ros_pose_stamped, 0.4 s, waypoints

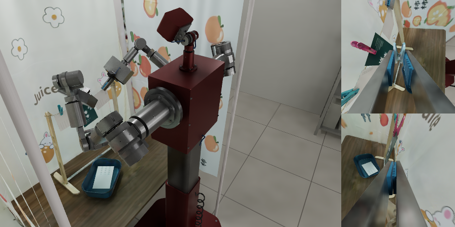R 536 -44 459, 27 72 -63, 94 -6 34, 1. L 469 118 470, 30 -59 -75, -95 -22 -21, 15. Camera -437 756 1142, 46 -68 -58, -83 -56 0
right_pose: {position: {x: 0.5360, y: -0.0443, z: 0.4593}, orientation: {x: -0.609, y: -0.668, z: -0.397, w: 0.158}}
right_gripper: {position: 0.0013}
left_pose: {position: {x: 0.4689, y: 0.1179, z: 0.4701}, orientation: {x: 0.710, y: -0.608, z: 0.329, w: 0.134}}
left_gripper: {position: 0.0146}

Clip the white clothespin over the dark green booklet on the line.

right_pose: {position: {x: 0.5362, y: -0.0439, z: 0.4600}, orientation: {x: -0.609, y: -0.668, z: -0.396, w: 0.158}}
right_gripper: {position: 0.0000}
left_pose: {position: {x: 0.4728, y: 0.1023, z: 0.4733}, orientation: {x: 0.681, y: -0.633, z: 0.338, w: 0.147}}
left_gripper: {position: 0.0091}
